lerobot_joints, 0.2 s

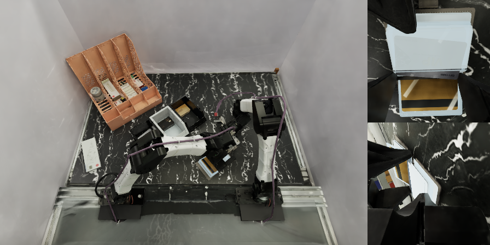R joints 6 130 77 -75 -49 -48, 230 -168 22, -48 70 -53, 34 -41 -85, 0. L joints -69 122 88 -33 -5 -13, 167 -124 21, 22 -33 -92, -82 -57 2, 89. Camera -182 10 962, 51 1 -86, 0 -100 -2
{"right_j1.pos": 6.1, "right_j2.pos": 129.5, "right_j3.pos": 77.5, "right_j4.pos": -75.2, "right_j5.pos": -48.9, "right_j6.pos": -47.9, "right_grip.pos": 0, "left_j1.pos": -69.3, "left_j2.pos": 121.8, "left_j3.pos": 88.0, "left_j4.pos": -33.1, "left_j5.pos": -4.8, "left_j6.pos": -12.6, "left_grip.pos": 97}

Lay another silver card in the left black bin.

{"right_j1.pos": 6.1, "right_j2.pos": 129.6, "right_j3.pos": 77.5, "right_j4.pos": -75.2, "right_j5.pos": -48.9, "right_j6.pos": -47.9, "right_grip.pos": 0, "left_j1.pos": -69.1, "left_j2.pos": 121.6, "left_j3.pos": 88.7, "left_j4.pos": -33.6, "left_j5.pos": -4.0, "left_j6.pos": -12.4, "left_grip.pos": 97}
